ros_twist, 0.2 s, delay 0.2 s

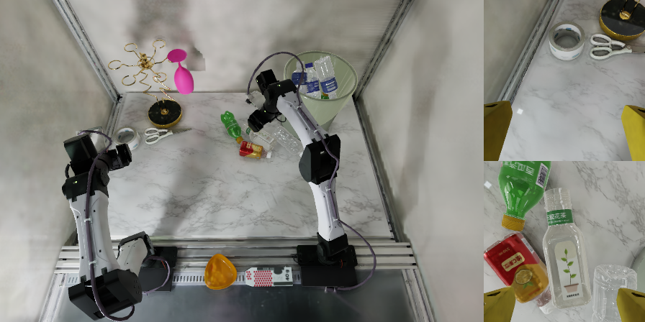R 478 -97 148, 27 16 -95, 66 -75 6, 70. L 273 403 251, 74 23 -63, 30 -96 0, 81. Camera -166 -6 965, 50 -1 -87, -1 -100 1

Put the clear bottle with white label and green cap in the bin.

right_twist: {linear: {x: 0.014, y: -0.001, z: -0.031}, angular: {x: 0.02, y: 0.03, z: 0.07}}
right_gripper: {position: 0.070}
left_twist: {linear: {x: 0.000, y: 0.000, z: 0.000}, angular: {x: 0.00, y: 0.00, z: 0.00}}
left_gripper: {position: 0.082}
